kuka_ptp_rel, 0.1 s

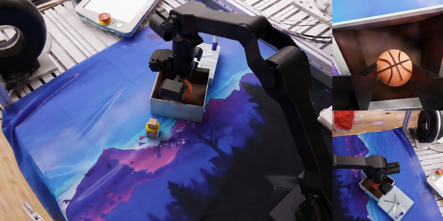R joints -1 134 111 -67 0 -30, 453 -11 49, 0 0 -100, 48 -88 0, 50. Camera 46 397 711, 45 -40 -80, -64 -76 1

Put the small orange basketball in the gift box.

PTP_REL {A1 0.08, A2 0.13, A3 -0.23, A4 0.36, A5 0.00, A6 0.08}
GRIP(48.2)
